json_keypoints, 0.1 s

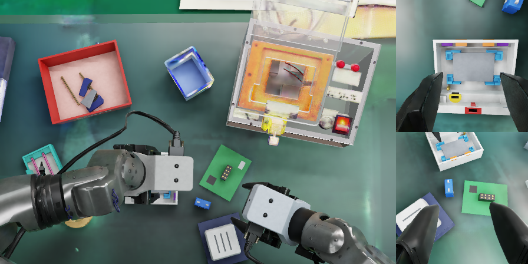R 174 -93 92, 29 68 -67, 92 -40 -1, 48. L 221 42 48, 3 -28 -96, -100 4 -4, 54. Camera 169 -15 859, 15 -2 -99, -1 -100 1
{"right": {"points": [138.8, -175.0, 172.0, 142.3, -79.4, 91.9, 205.2, -106.7, 91.5]}, "left": {"points": [217.3, 76.3, 162.6, 183.9, 43.7, 45.9, 258.2, 41.0, 49.1]}}

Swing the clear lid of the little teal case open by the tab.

{"right": {"points": [138.9, -174.9, 172.2, 142.9, -79.3, 92.2, 205.1, -106.4, 91.7]}, "left": {"points": [230.7, 127.4, 180.1, 193.9, 87.6, 66.8, 268.0, 86.5, 67.4]}}
